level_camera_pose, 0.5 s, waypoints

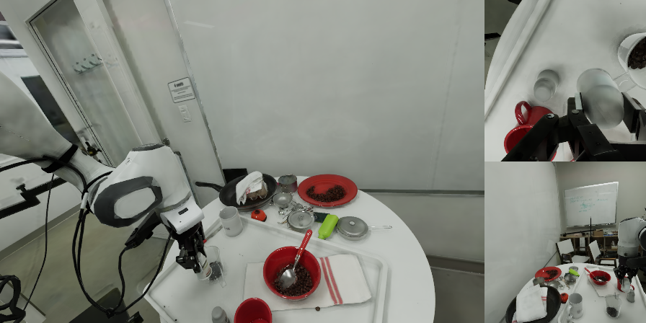R -222 426 376, 0 100 -3, 8 3 100, 37. Camera 597, -10 39 91, 97 24 0
R444607344500600497508503600037

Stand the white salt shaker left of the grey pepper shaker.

R434628333500600500511500599001
